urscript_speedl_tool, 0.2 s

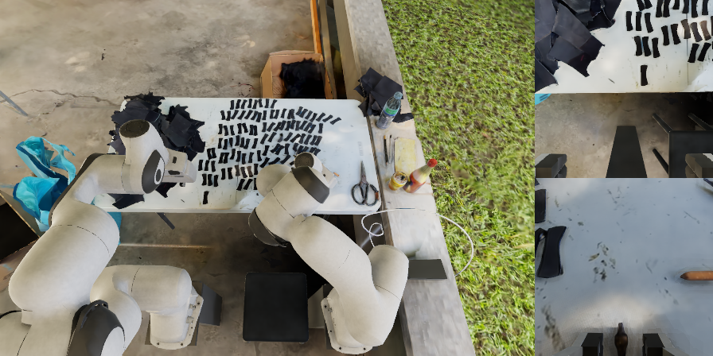R 210 1144 626, 31 89 33, 74 -1 -67, 27. L -328 853 432, -2 100 -2, 100 1 -2, 78. Camera 1159, -1 89 47, 100 1 0

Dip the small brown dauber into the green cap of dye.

speedl(in_tool([-0.001, 0.001, -0.002, 0.00, -0.01, 0.02]), a=5) # right
rq_move(166) # right
speedl(in_tool([0.000, 0.000, 0.000, 0.00, 0.00, 0.00]), a=5) # left
rq_move(1) # left
